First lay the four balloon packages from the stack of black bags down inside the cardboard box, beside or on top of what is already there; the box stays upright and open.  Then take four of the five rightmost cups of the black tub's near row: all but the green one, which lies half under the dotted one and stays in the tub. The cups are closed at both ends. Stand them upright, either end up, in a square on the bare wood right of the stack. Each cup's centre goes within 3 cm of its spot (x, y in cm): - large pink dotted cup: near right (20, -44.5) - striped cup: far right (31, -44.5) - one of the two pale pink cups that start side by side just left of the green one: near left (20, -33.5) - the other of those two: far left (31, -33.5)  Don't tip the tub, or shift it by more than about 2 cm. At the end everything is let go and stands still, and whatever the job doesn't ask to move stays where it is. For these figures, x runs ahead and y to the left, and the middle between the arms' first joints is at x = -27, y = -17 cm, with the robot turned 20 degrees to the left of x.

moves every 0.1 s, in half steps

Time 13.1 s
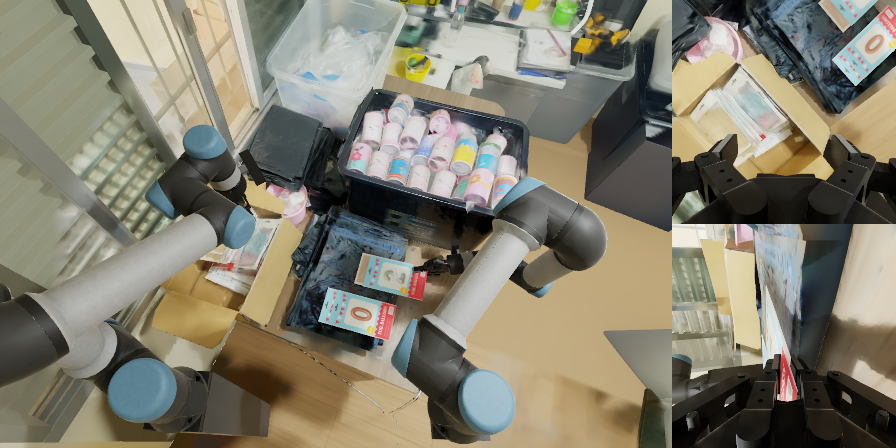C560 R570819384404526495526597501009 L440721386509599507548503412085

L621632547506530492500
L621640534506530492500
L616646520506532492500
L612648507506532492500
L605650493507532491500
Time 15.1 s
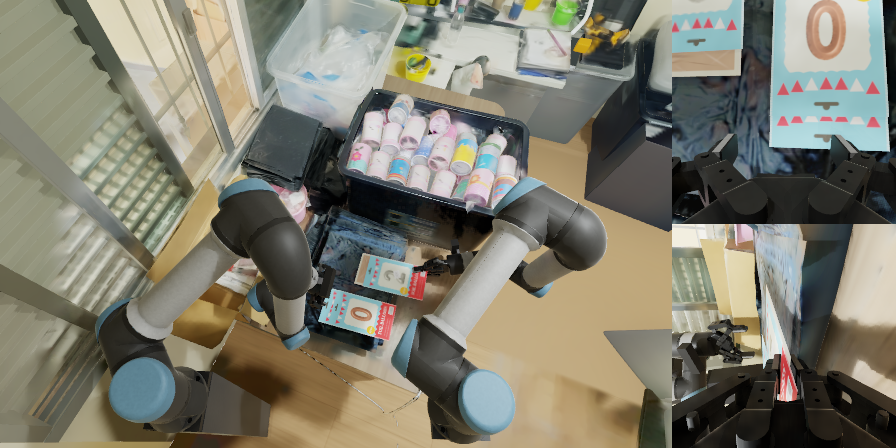C560 R570819384404526495526597501009 L492818363538592509475519405085

L499510492
L500504497
hold
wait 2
L507514498
L522540495
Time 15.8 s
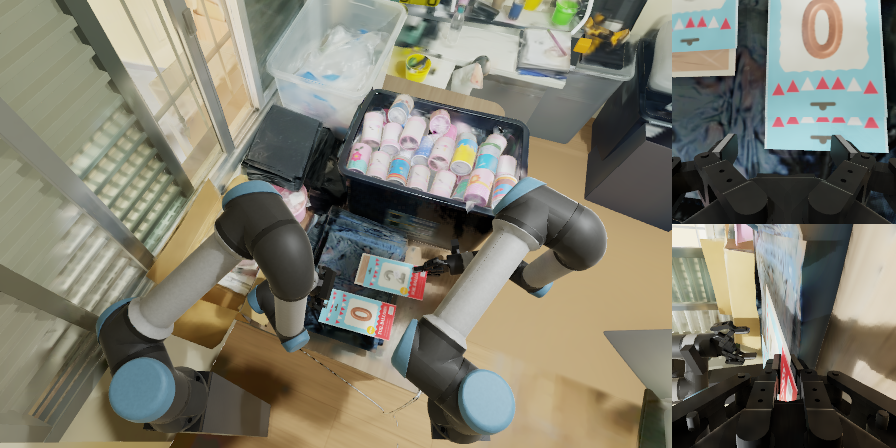C560 R570819384404526495526597501009 L492820362538592509474519405085

L527550491
L519532495
L507510498
hold
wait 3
L525500494
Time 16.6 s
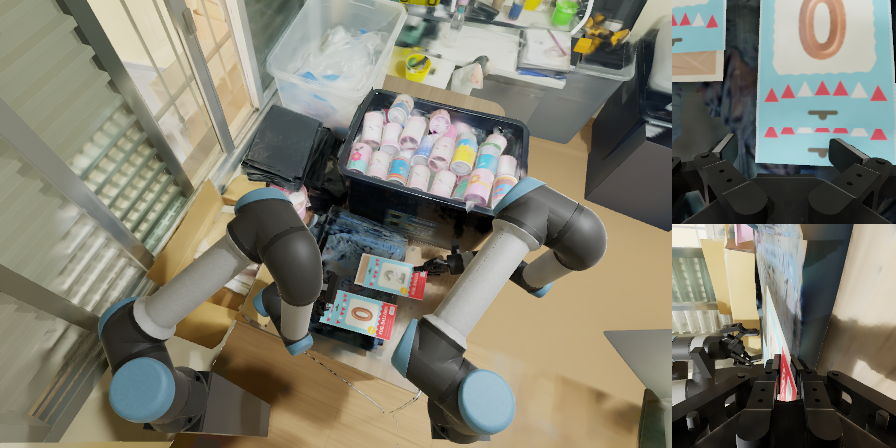C560 R570819384404526495526597501008 L495825361538592509474519405085

L572500480
L591500475
L562498483
L521496496
L502496501
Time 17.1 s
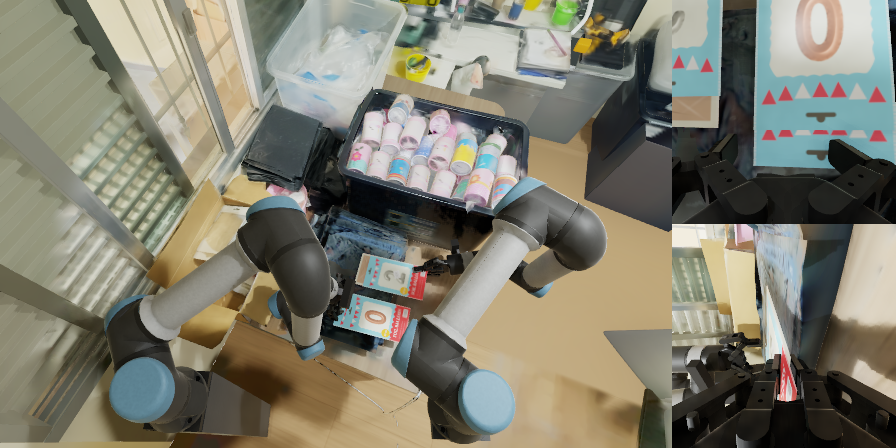C560 R570819384404526495526597501008 L507826358537592508474519405085

L502496501
L502496501
L502496501
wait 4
L500496503
L500488510499498502500
L501474521498494503500
L500458536498490503500
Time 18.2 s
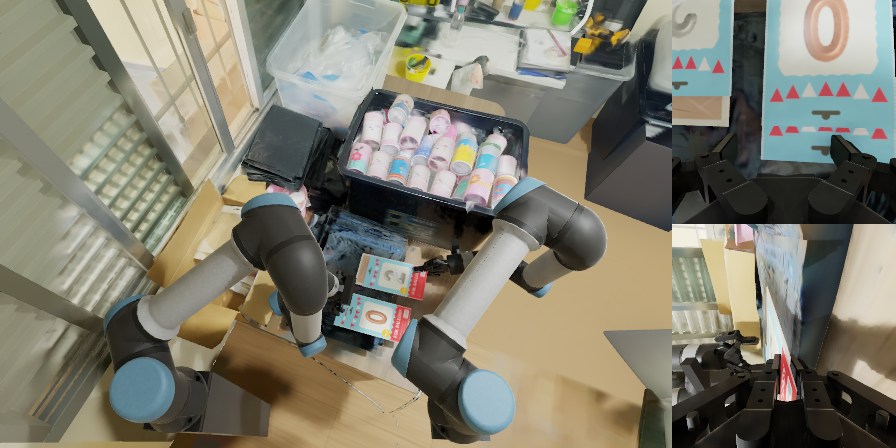C560 R570819384404526495526597501008 L507822360536593508476518405085

L498442547498486503500
L494428559496482505500
L489412565495480506500
L481398572495478506500
L472384575495476506500
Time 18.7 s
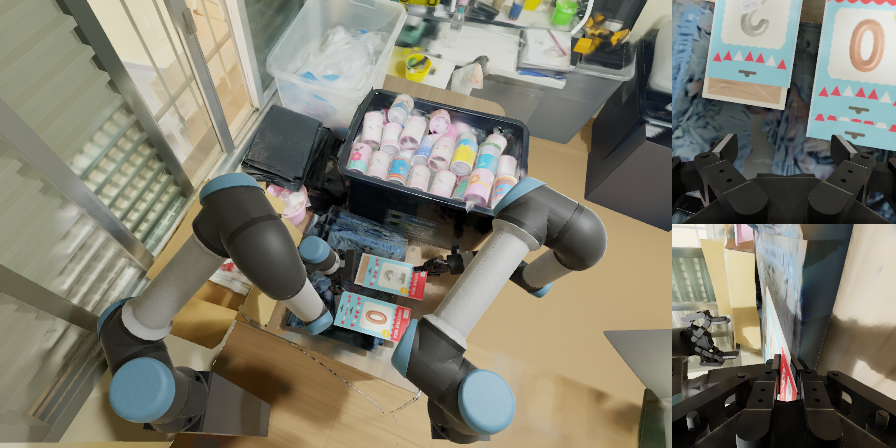C560 R570819384404526495526597501008 L504804373530595510489514401085

L459372577495472506500
L446360575494470508500
L430350570494468508500
L416342561494468508500
L404336551494468508500
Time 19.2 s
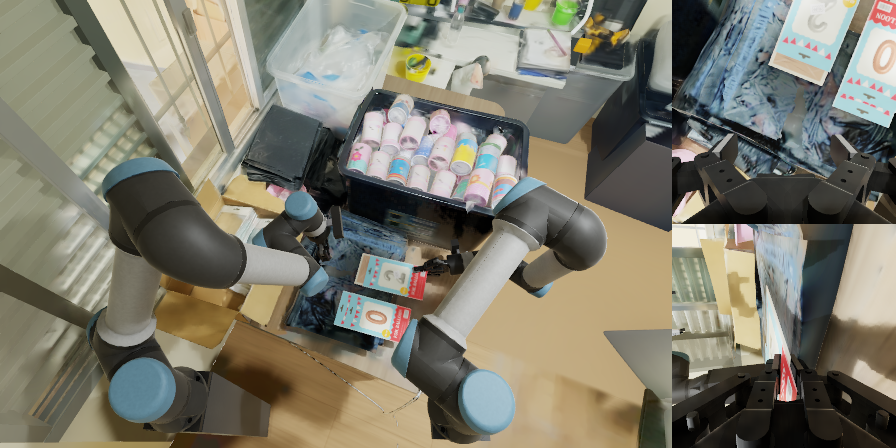C560 R570819384404526495526597501008 L489772388521597511512508401085

L389332540494466508500
L376332525494466508500
L366334509494466508500
L358338493493466509500
L355344477493466509500
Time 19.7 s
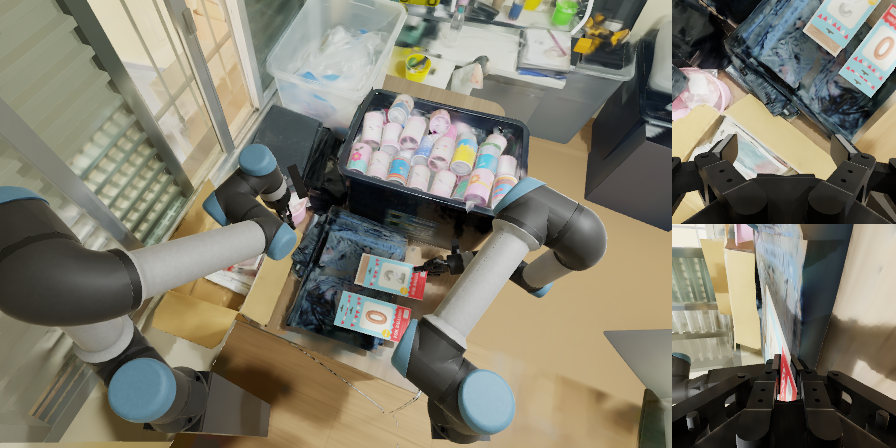C560 R570819384404526495526597501008 L460734391511599509538504407085

L352352462494468508500
L353362448495470506500
L356374434495470506500
L363388425492470507500
L374402418493472505500
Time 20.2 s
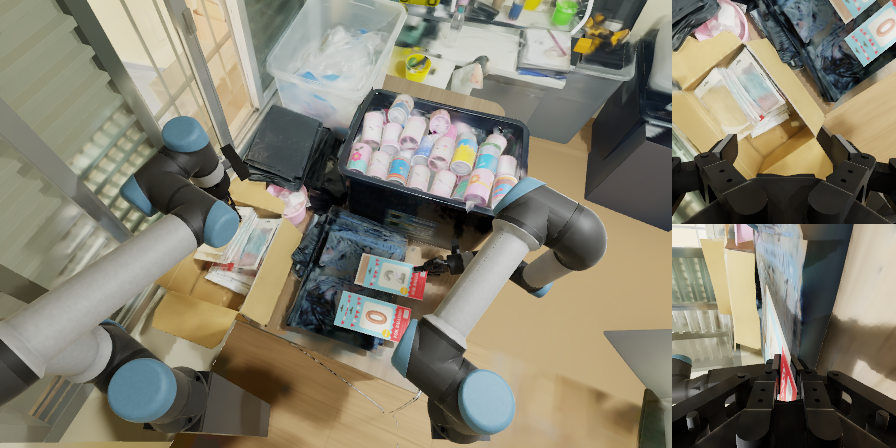C560 R570819384404526495526597501008 L427706376504600505558502419085

L385414417495476506500
L395426417496478505500
L408440423496480505500
L425452431498484503500
L442464441498488503500
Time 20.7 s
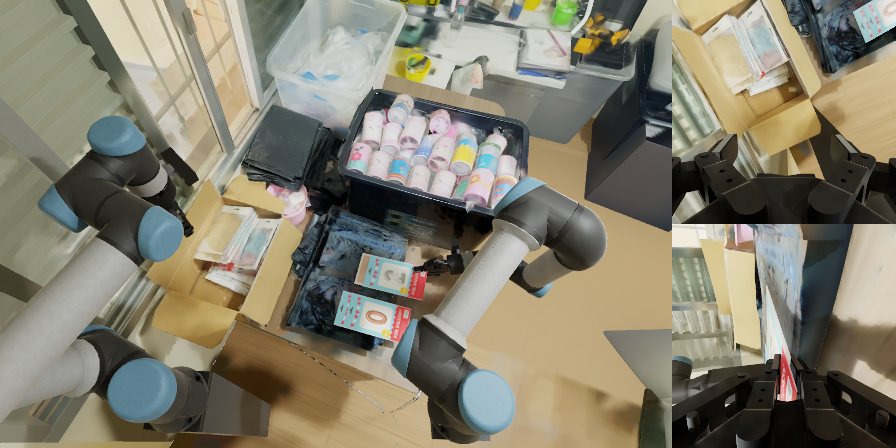C560 R570819384404526495526597501008 L405691358499600502570502429085

L458474457498490503500
L474484475499492502500
L489490491
L497496500
hold
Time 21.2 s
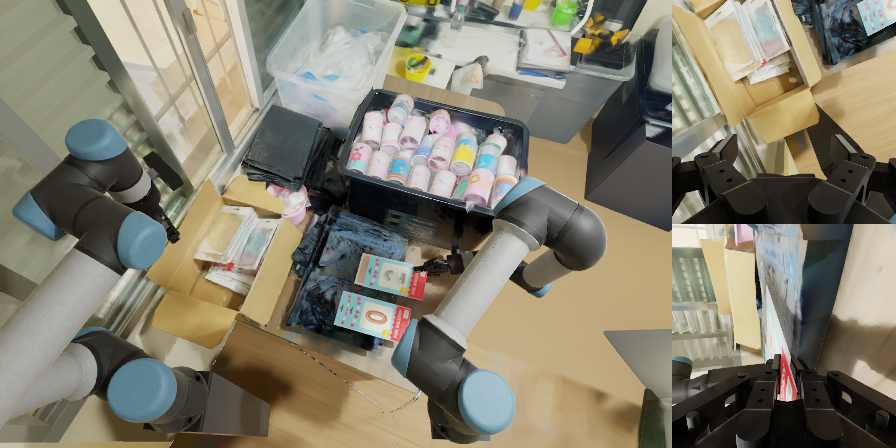C560 R570819384404526495526597501008 L401688354498600501573502432085

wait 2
R500490500
R500480500
R497462500
R496452499
R488416499
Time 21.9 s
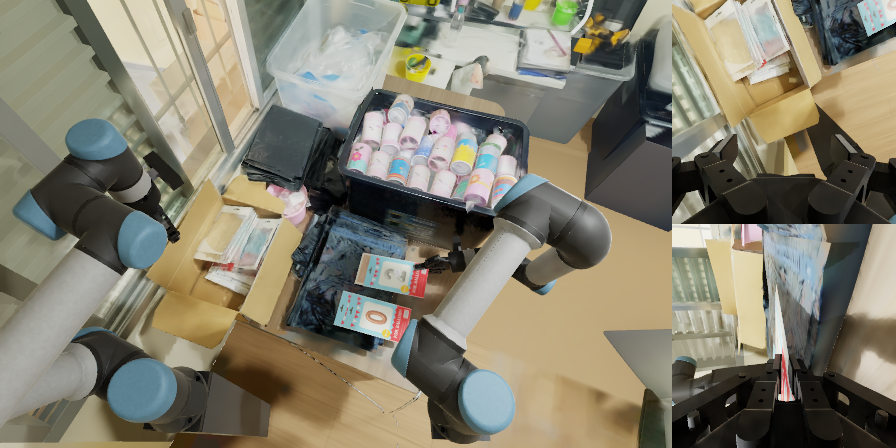C560 R569812384404526495526597501007 L401688354498600501573502432085

R481388498
R457376489502504501494
R436386480500506503494
R412404466500510503494
R400418462499510504494
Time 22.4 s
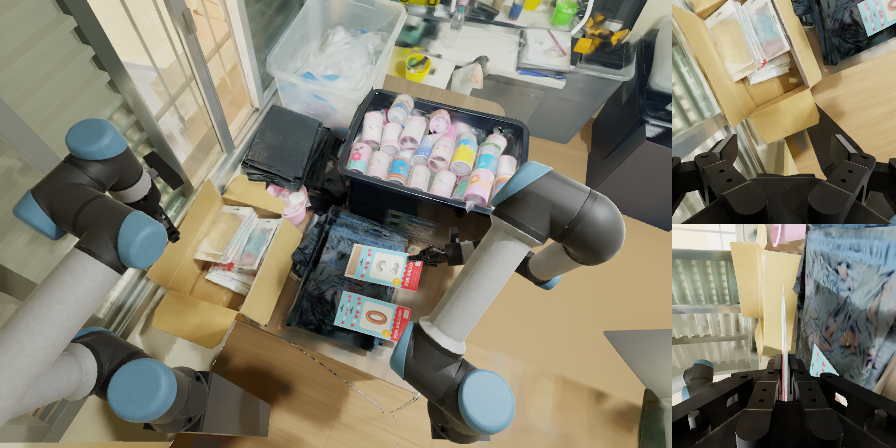C560 R557788380403525499525597501005 L401688354498600501573502432085

R392428456499512504494
R393428459499512504495
R394426457500512503495
R393426459499512504495
R392428456499512504495
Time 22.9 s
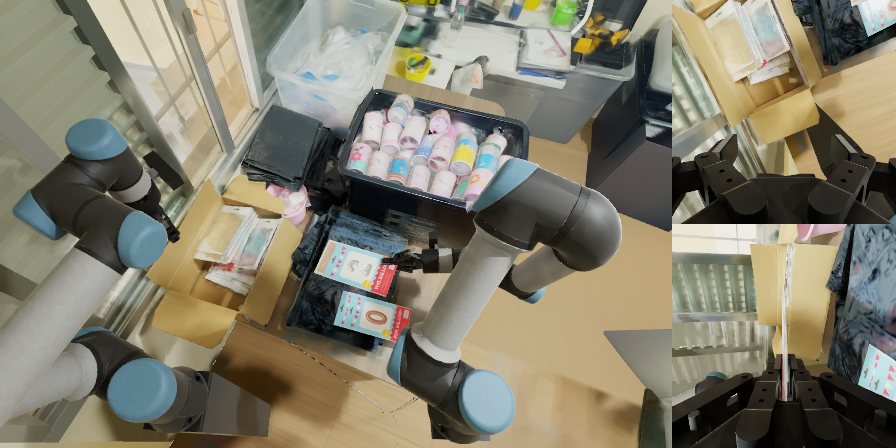C560 R533771370403522508522598498005 L401688354498600501573502432085

R392428456499512504495
R431454471500506503495
R470480489
hold
hold
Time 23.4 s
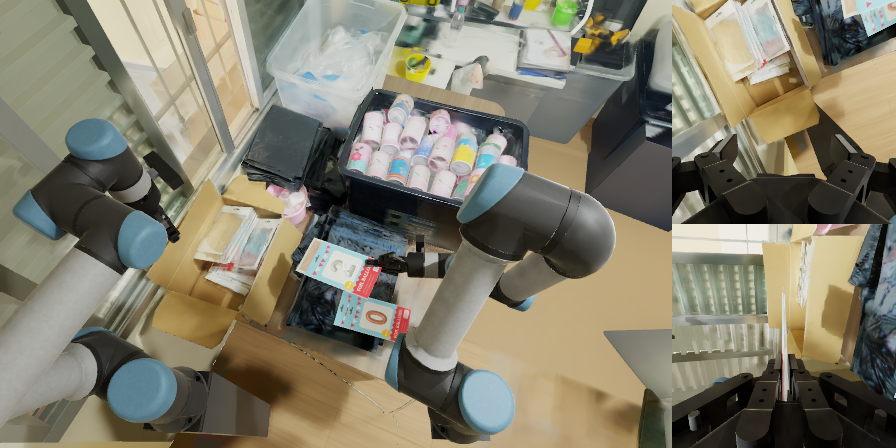C560 R522764366403520512520598498005 L401688354498600501573502432085

hold
R496500499
R491496505500502503495
R483492515501504506495
R477486525501504508495
R468482534501506511495
R461478543502508514495
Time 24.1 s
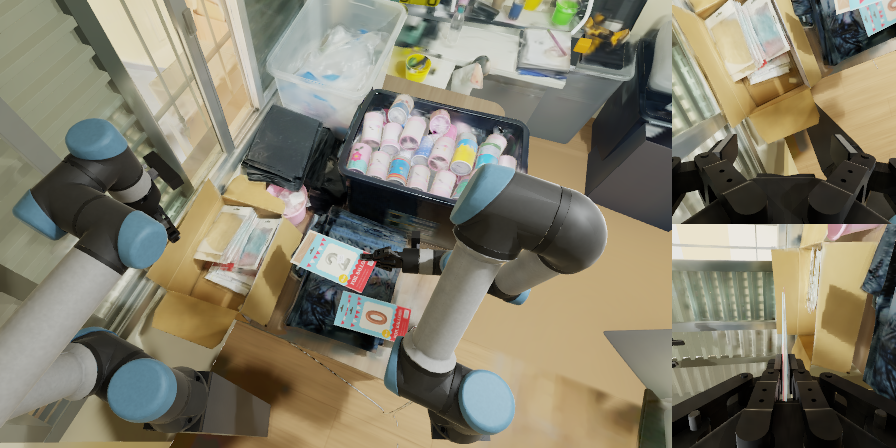C560 R517761371402515515515599498005 L401688354498600501573502432085

R452476551502510517495
R447474558502510517495
R439474561501512518495
R434474565498514519495
R427474570498516519495
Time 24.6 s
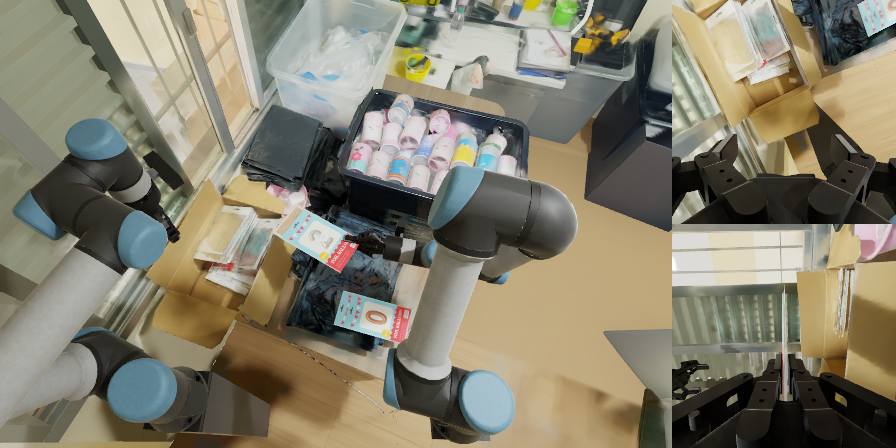C560 R504755385403501525500600498005 L401688354498600501573502432085

R423476572498518519495
R416480574496520518495
R413486572495522516495
R406492571492522514495
R402500566491524511495
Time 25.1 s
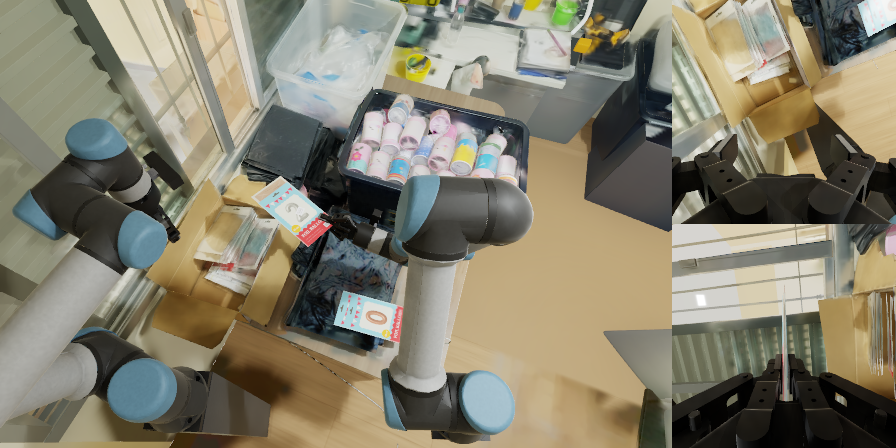C560 R484751401409490541487599495005 L401688354498600501573502432085

R399506560490524510495
R398514555491526505495
R396522545489526504495
R393528538490528500495
R393534525488528499495
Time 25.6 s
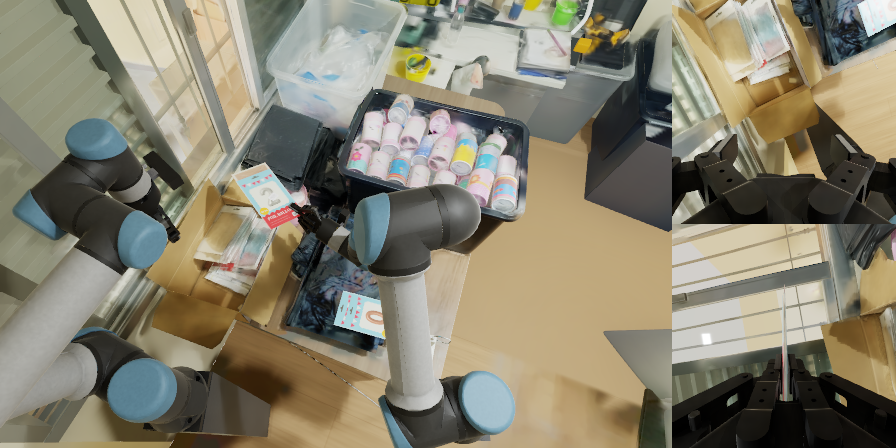C560 R461755412420491559481598490005 L401688354498600501573502432085

R396540515488526493495
R399546502487526490495
R402546492490526487495
R406548480491526485495
R414548467491524483495
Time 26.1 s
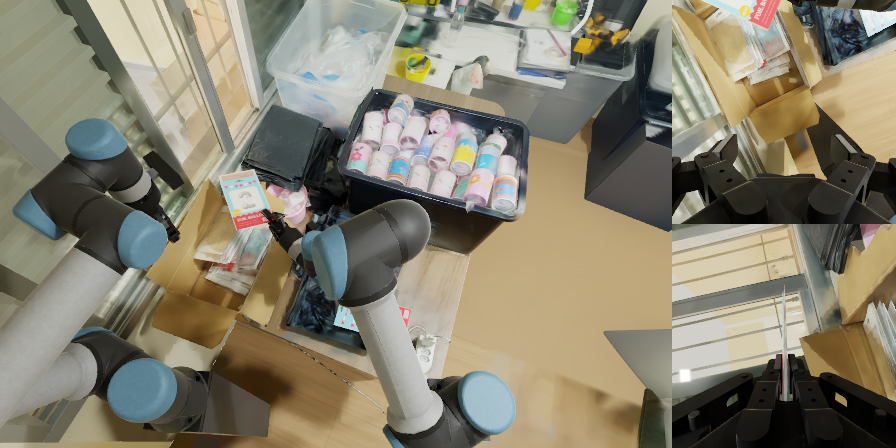C560 R438765411434503575487598485005 L401688354498600501573502432085

R420548460492524481495
R429544451495522481495
R435542446496520479495
R445538441497518478495
R451532439499518479495
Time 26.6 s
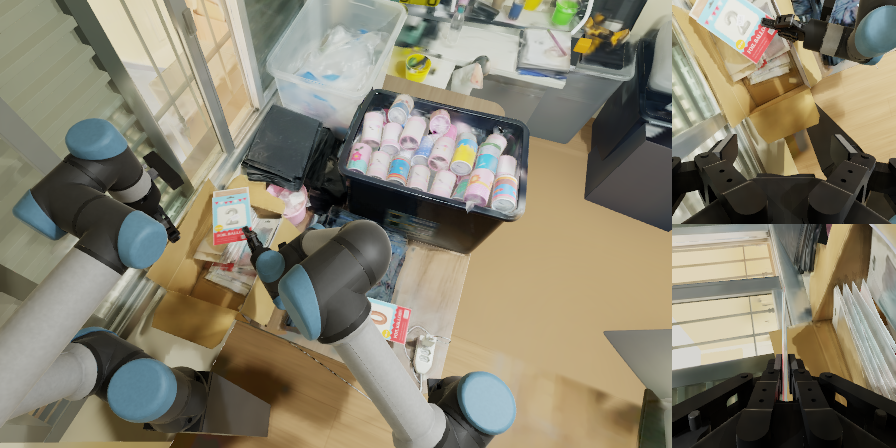C560 R423773399449515585500598482005 L401688354498600501573502432085

R460528438500516480495
R464524439499516482495
R471520444499514482495
R477516449501512483495
R483512454501508486495
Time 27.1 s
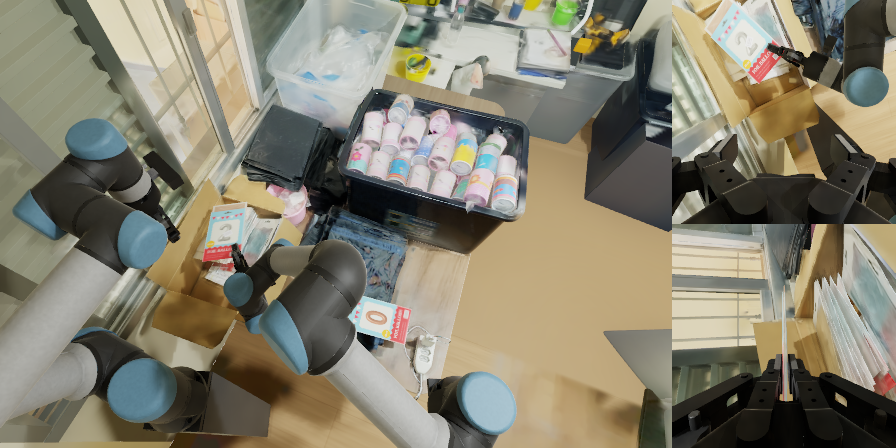C560 R416778386461522590512598482005 L401688354498600501573502432085

R487510462501506488495
R491508473501504493495
R495506483
R498504493
hold
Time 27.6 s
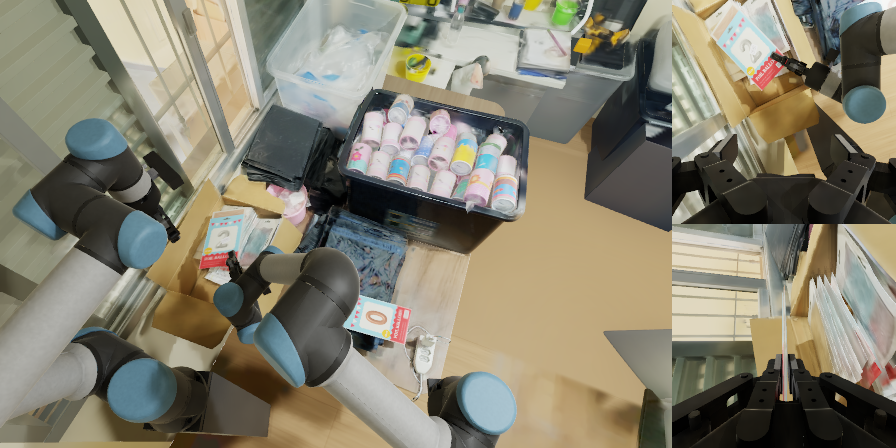C560 R414778381464523591516597482005 L401688354498600501573502432085

hold
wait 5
R496504502501502498495
R487514507497504498495
R473526515494508495495
R461538520492510494495
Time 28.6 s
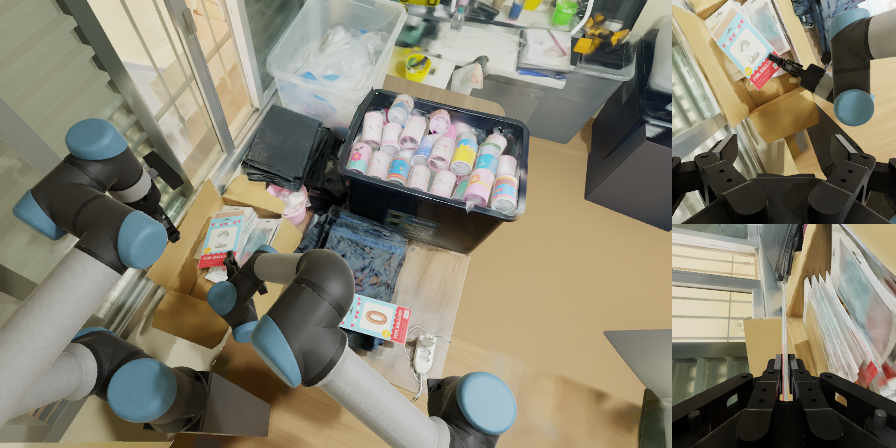C560 R411782383468526591517596479005 L401688354498600501573502432085

R453546521491512493495
R450552519489514491495
R453552514490516490495
R458548508493516489495
R468542502493516489495
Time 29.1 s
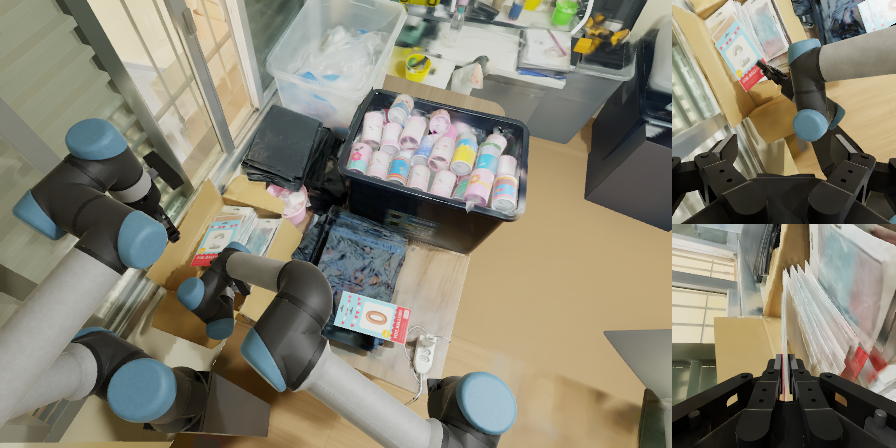C560 R401793387481534592522593470005 L401688354498600501573502432085

R475536496493514489495
R483532492495512491494
R489524491498508493494
R495516493498506496494
R501510496
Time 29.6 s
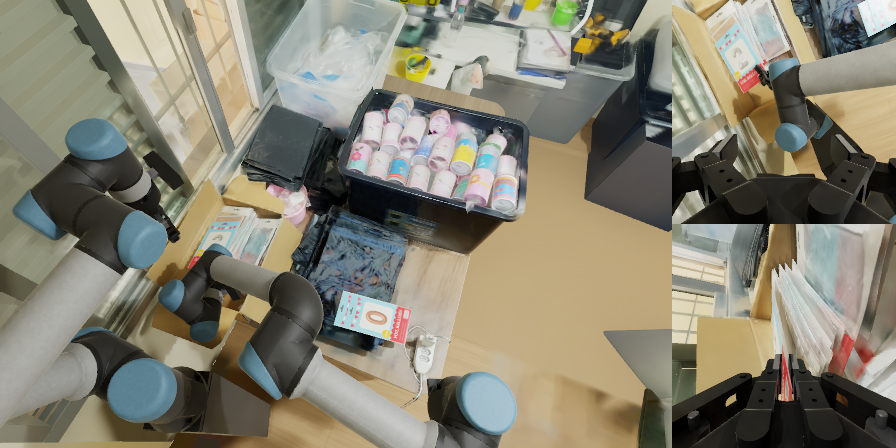C560 R397797386490537592524591466007 L401688354498600501573502432085

R502506497
R502506497
R502506497
R502506497
R501504498
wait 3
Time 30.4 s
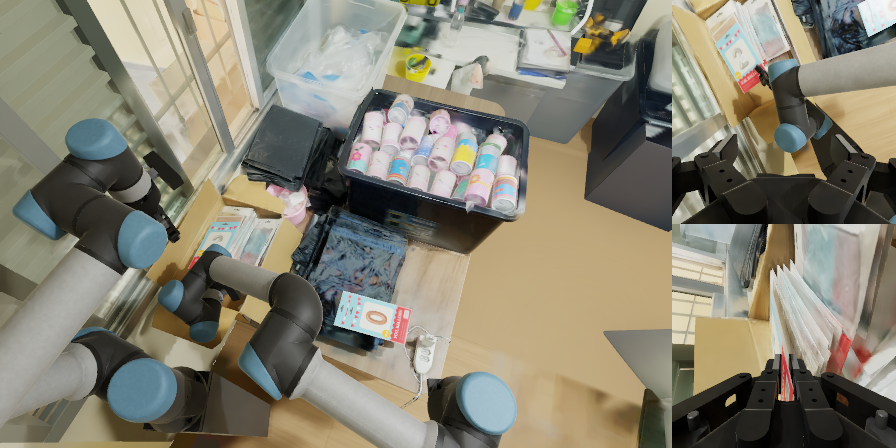C560 R398798386490537592524591466007 L401688354498600501573502432085

R498508499496492492540
R494512501494484482540
R493516499491476475540
R490512500494474475540
R494508495494470475540
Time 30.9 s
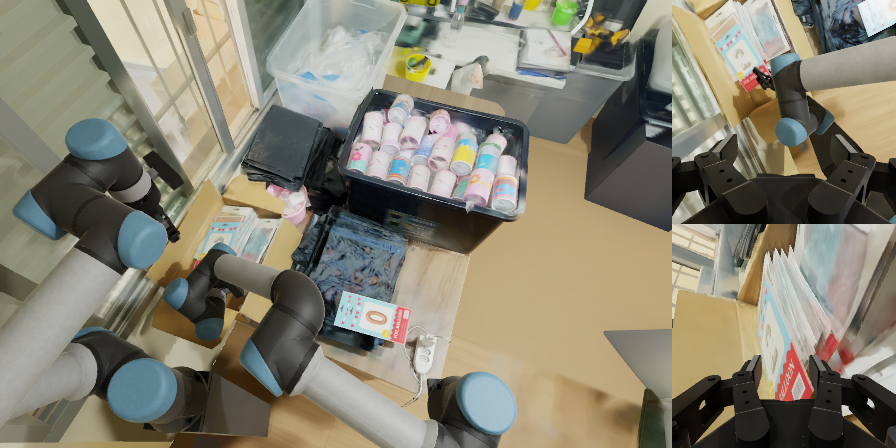C560 R397803384483544588543584466052 L401688354498600501573502432085

R493504492496468476535
R498492486498472483522
R500484480500478490509
R504478475501482496500
R502480481500484497500
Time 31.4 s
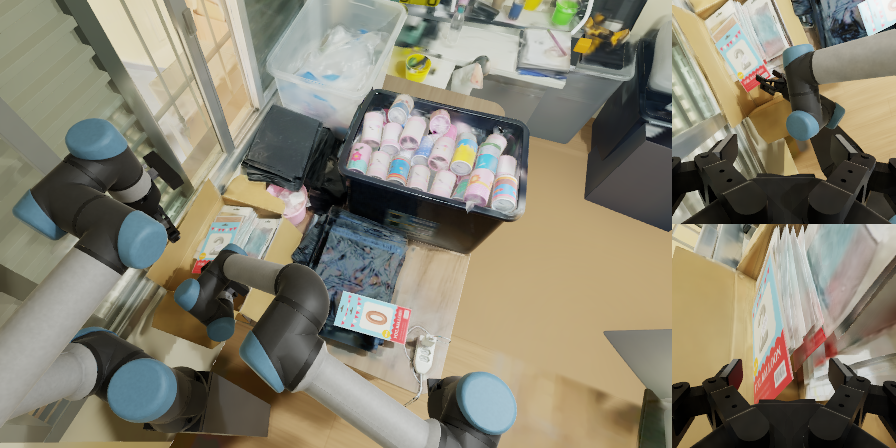C560 R398804379472549583559577474080 L401688354498600501573502432085

R506460464498484503500
R511440445493484509500
R517402442491484518500
R518384458489488524500
R532374479490488525500
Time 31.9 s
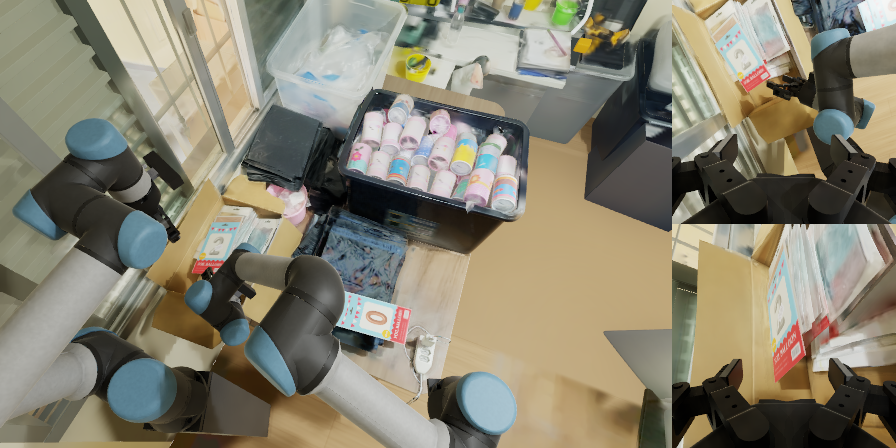C560 R402789368458551575554580475080 L401688354498600501573502432085

R547380489490488523500
R571392497492488519500
R582402499492488519500
R592408499495488519500
R592408499495488519500
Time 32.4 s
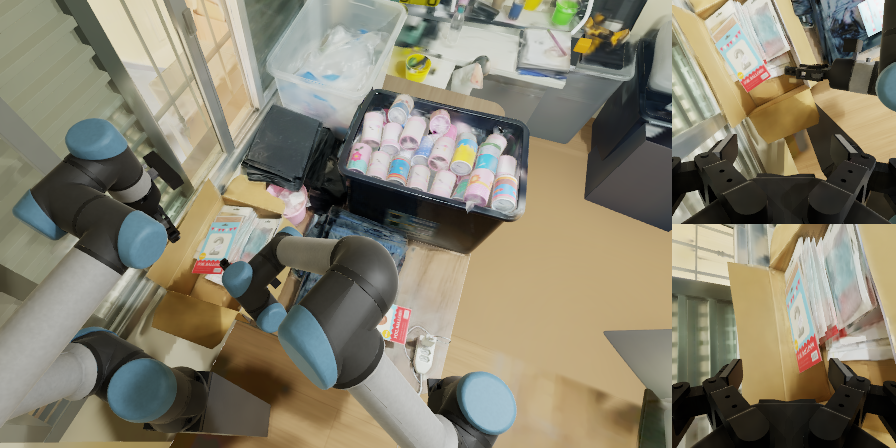C560 R420769365444550566544586474080 L401688354498600501573502432085

R594408497494490518500
R591410498494488518500
R591410498494488518500
R592410499495488519500
R560438501497494513500
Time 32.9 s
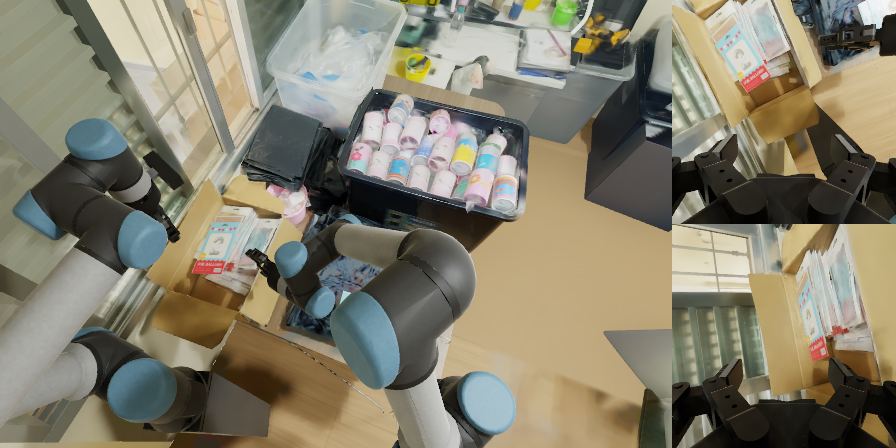C560 R441752364432545557535589471080 L401688354498600501573502432085

R526466503501498506500
R498490503
R499490504
R498488506
R498490506
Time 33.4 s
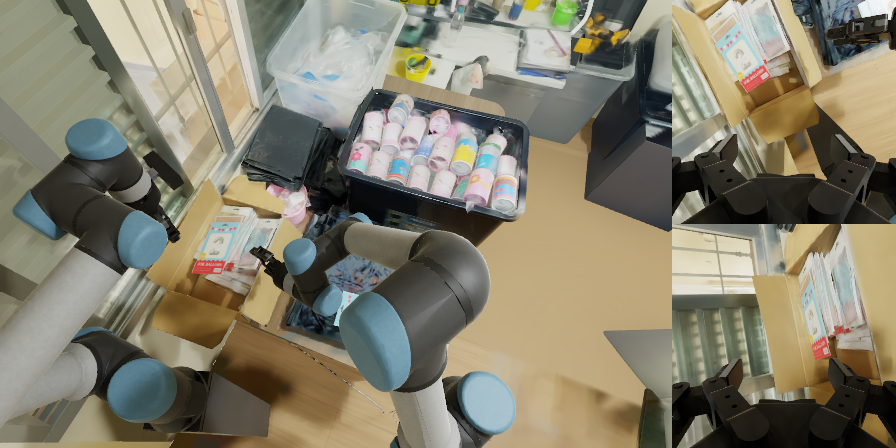C560 R442750364431545557535589472080 L401688354498600501573502432085

R498492503
R499494502
R499496502
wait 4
R500500503
R503500510499498504500
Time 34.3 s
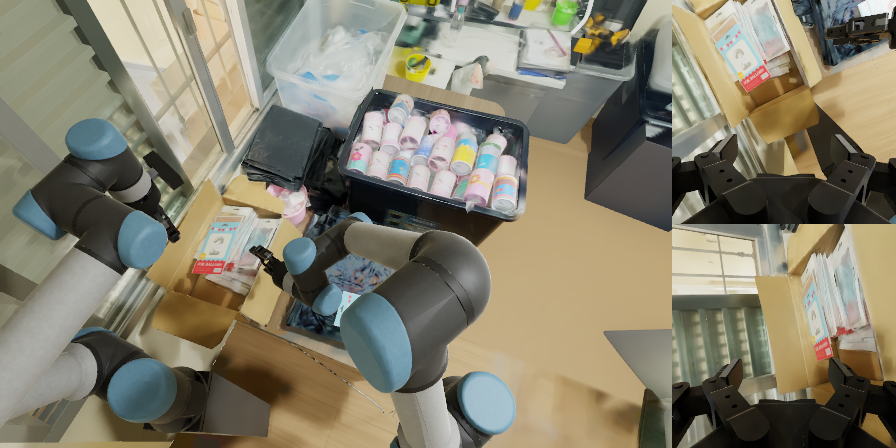C560 R442749364431544557534590472080 L401688354498600501573502432085

R508500519498498509500
R513500528497498513500
R520502533499498514500
R526502541499496517500
R535502546500494520500
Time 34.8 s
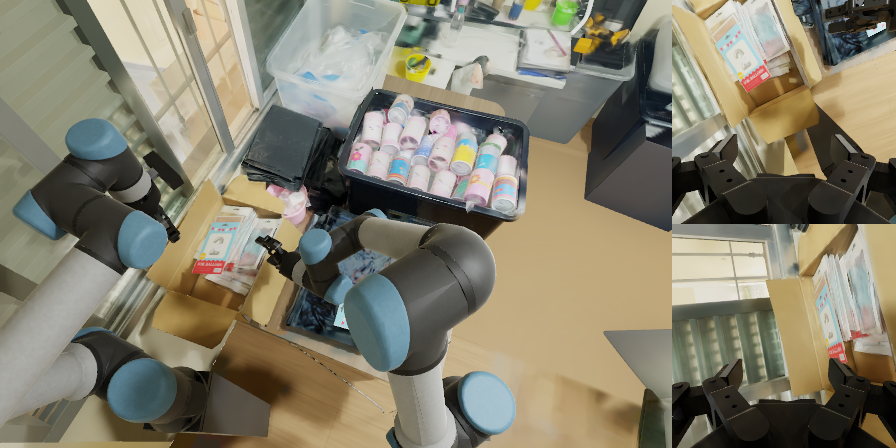C560 R445747372425536556524593473080 L401688354498600501573502432085

R544498550499492524500
R553498549500490526500
R562496547503488525500
R572496544504488524500
R584496538505488522500
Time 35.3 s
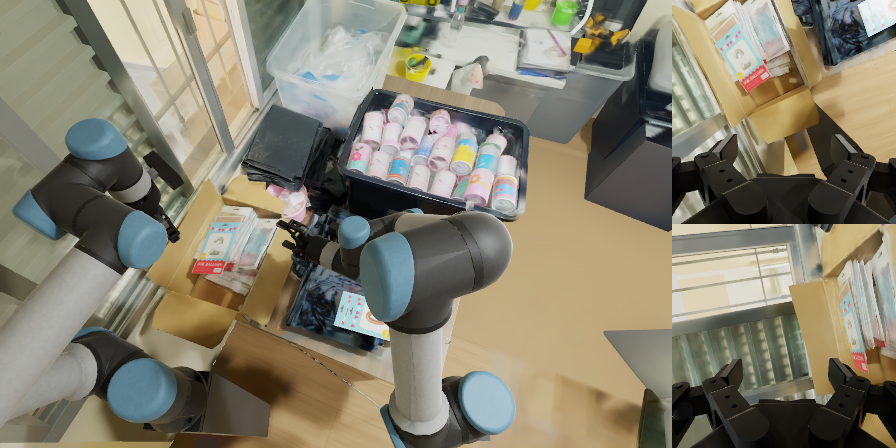C560 R459745384415518550508597478080 L401688354498600501573502432085

R592498532507486521500
R601500521508484519500
R608504511510482516500
R615510499510482513500
R618516489511480509500
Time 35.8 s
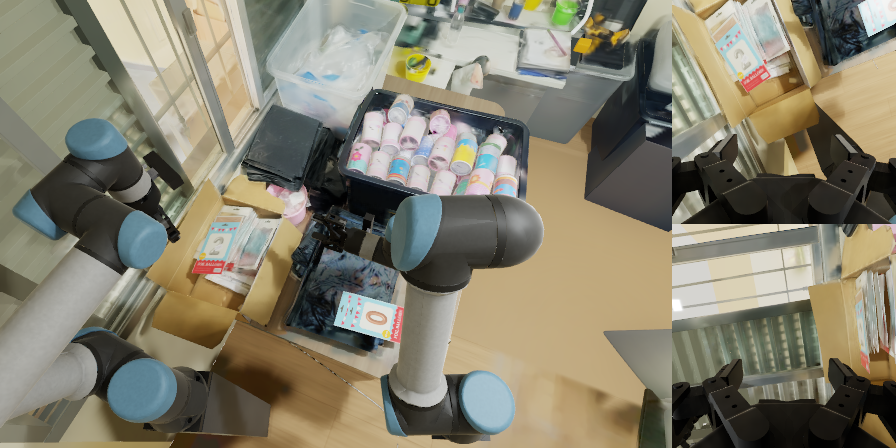C560 R482744388408502539497599487080 L401688354498600501573502432085

R620522477512480504500
R620530467510480500500
R619536456510482497500
R616542449508482493500
R613548444509482489500
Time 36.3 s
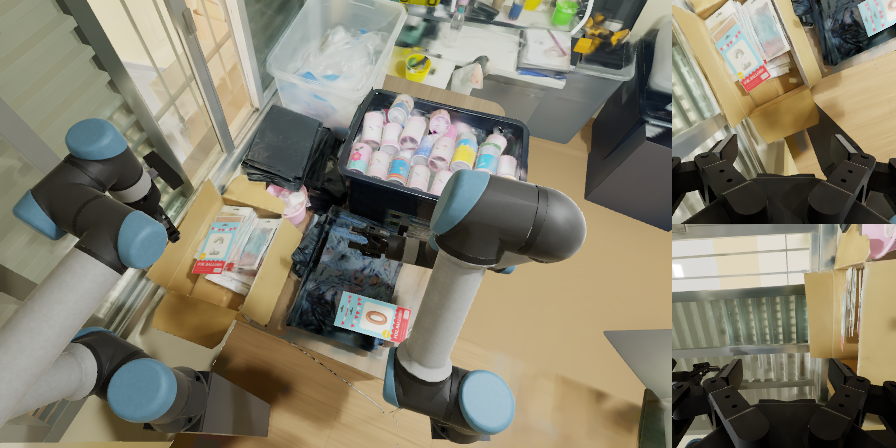C560 R510751380403501524500600496080 L401688354498600501573502432085

R608554440506482487500
R604556436502484484500
R598558437500486484500
R591558437498488483500
R581556439498490483500
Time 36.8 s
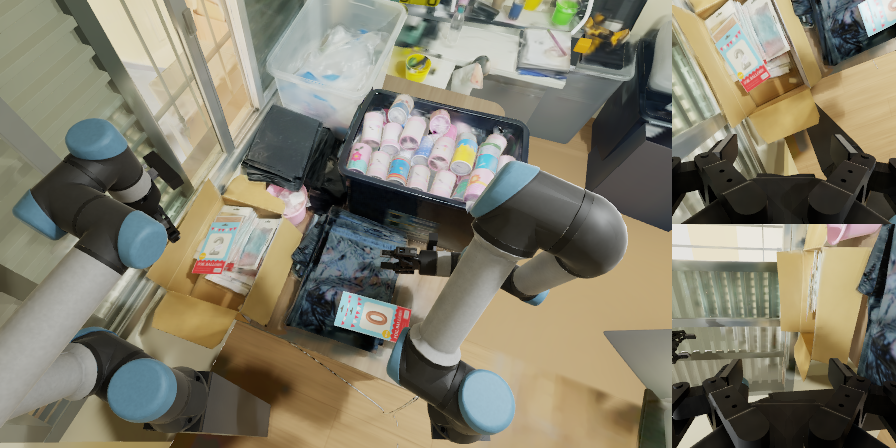C560 R533763367402514513514599500080 L401688354498600501573502432085

R573550440497492485500
R563544446496492486500
R553538452494494488500
R541532461496494489500
R529524469496496492500
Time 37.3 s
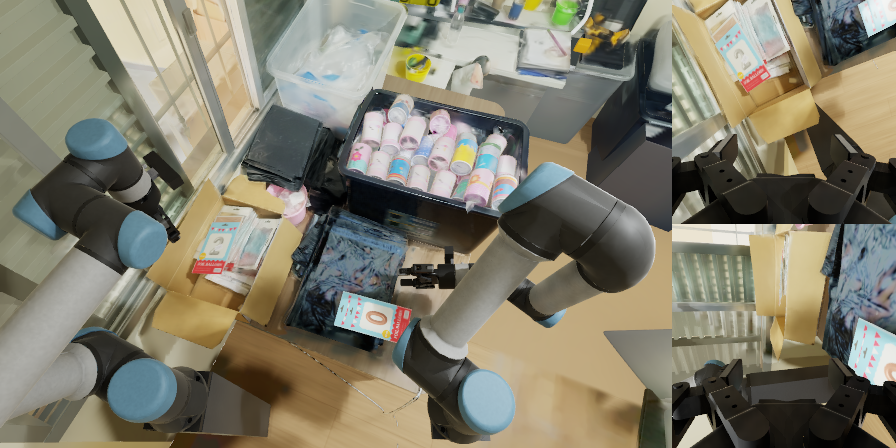C560 R546772357403525507525597499080 L401688354498600501573502432085

R516516480
R504508488
R499502494
R497500495
R497500495
R498502496
R498502496
hold
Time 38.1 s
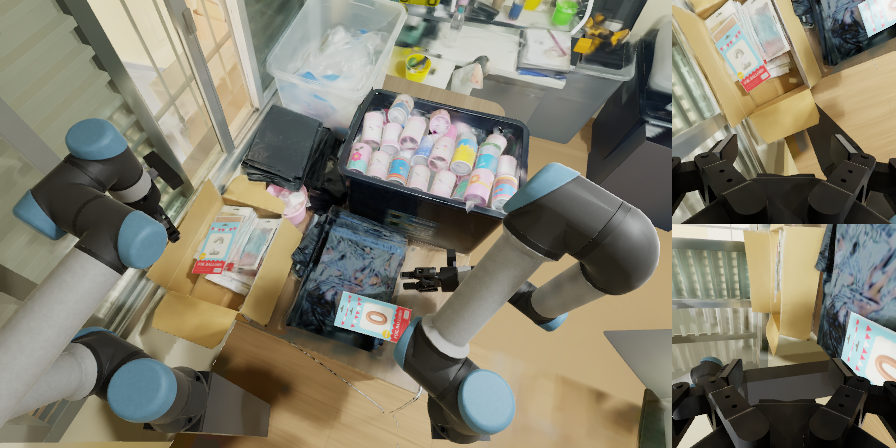C560 R547773356404526506526597499080 L401688354498600501573502432085

hold
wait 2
R508510499
R530540501
R558580497498498499500
R579620491500496497500
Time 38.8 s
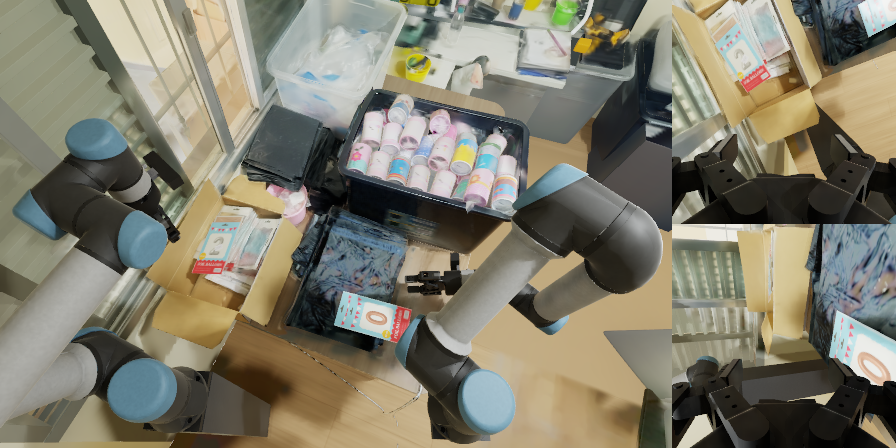C560 R554782355404526505526597498080 L401688354498600501573502432085

R586646478501494498500
R579658468502494501500
R565652460502494501500
R547628460
R528584474500496500500
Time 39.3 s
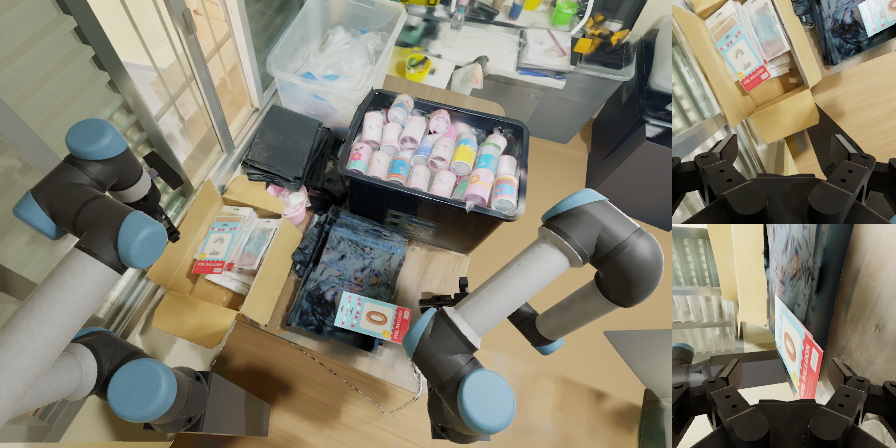C560 R568814347403526502526597499080 L401688354498600501573502432085

R513538490
R506510499
hold
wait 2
R460514499501496498500
R383536490501488498500
